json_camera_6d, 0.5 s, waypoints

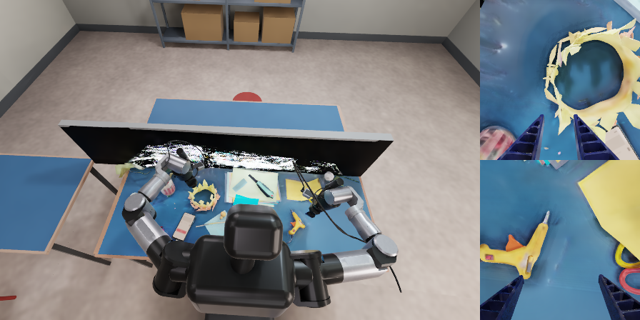R 390 269 1207, -26 37 89, 60 -66 45, 79. L -272 142 1263, 15 43 89, 62 66 -43, 32. Camera 1275, 1 -55 -83
{"right": {"position": [0.390, 0.269, 1.207], "rotation": [-0.758, -0.650, 0.051, 0.599, -0.664, 0.447], "gripper": 0.079}, "left": {"position": [-0.272, 0.142, 1.263], "rotation": [0.774, -0.611, 0.165, 0.615, 0.663, -0.426], "gripper": 0.032}}

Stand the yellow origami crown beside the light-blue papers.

{"right": {"position": [0.390, 0.269, 1.207], "rotation": [-0.758, -0.650, 0.050, 0.599, -0.664, 0.448], "gripper": 0.080}, "left": {"position": [-0.273, 0.166, 1.297], "rotation": [0.775, -0.609, 0.169, 0.614, 0.663, -0.428], "gripper": 0.030}}
